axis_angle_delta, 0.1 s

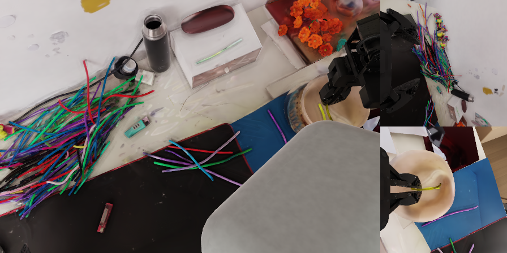R 250 -397 73, -20 9 -98, 40 92 1, 6. L 266 444 216, 74 -31 -60, -37 -93 1, 92. Camera 160 70 905, 23 -11 -97, -44 -90 0

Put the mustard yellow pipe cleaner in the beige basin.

right position: -0.6 -0.1 -2.4; rotation: -0.19 0.98 -0.11 0.6; gripper: 0.1
